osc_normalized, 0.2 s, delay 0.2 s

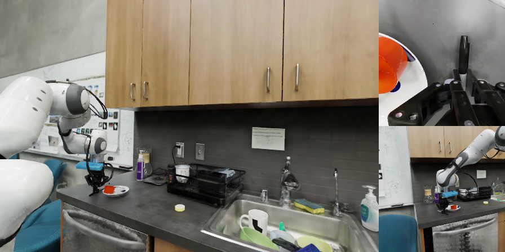R 568 369 141, -3 2 -100, -32 95 3, 12. Camera -162 -544 517, 91 42 0, 42 -91 2

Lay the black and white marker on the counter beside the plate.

[0.001, -0.003, 0.004, 0.001, 0.005, 0.000, 0.34]
